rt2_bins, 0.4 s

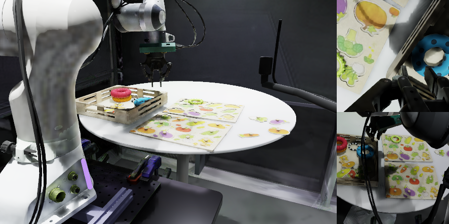R 664 93 101, 0 -1 -100, -45 89 -1, 31. Camera -346 -408 371, 86 38 -33, 40 -92 0

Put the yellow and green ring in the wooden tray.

0 151 97 126 128 128 120 163
